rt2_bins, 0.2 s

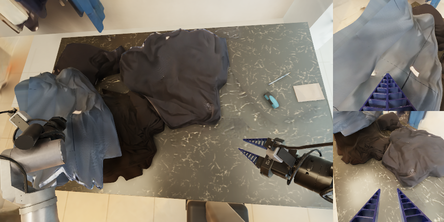R 363 19 276, 42 75 -52, 87 -49 0, 35. L 415 725 315, 46 56 -69, 77 -64 0, 0. Camera 296 205 896, 29 13 -95, 4 -99 -13

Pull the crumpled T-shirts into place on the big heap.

0 128 128 128 128 128 128 165 128 128 126 128 128 128 255
